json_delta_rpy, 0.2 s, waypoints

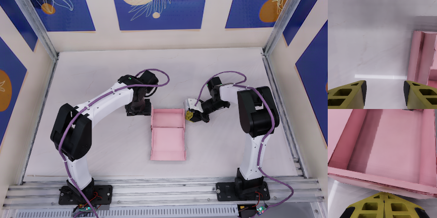R 322 -114 25, -12 75 -65, 99 15 -1, 0. L 312 98 101, 17 3 -98, 1 -100 -3, 43. Camera -178 -5 964, 51 0 -86, -2 -100 -1

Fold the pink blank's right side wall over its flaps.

{"right": {"position": {"x": 0.1, "y": -0.1, "z": -0.1}}, "left": {"position": {"x": 6.1, "y": -20.0, "z": -19.5}, "rotation": {"roll": -1.3, "pitch": -1.5, "yaw": -0.8}, "grip": 0.46}}
